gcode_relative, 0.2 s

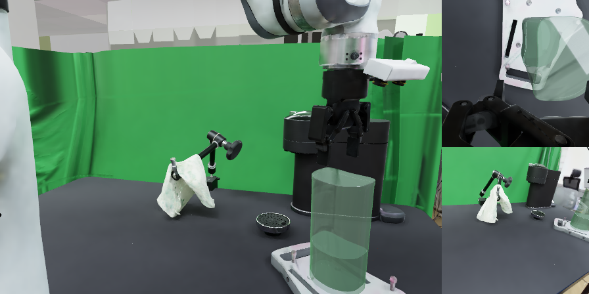R 438 -292 254, 4 -1 -100, -82 57 -3, 83. Camera -127 -261 388, 92 33 -20, 33 -94 0

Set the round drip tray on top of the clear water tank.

G91 G1 X22.4 Y18.2 Z-7.5 A0.0 B0.2 C0.2 S83.8
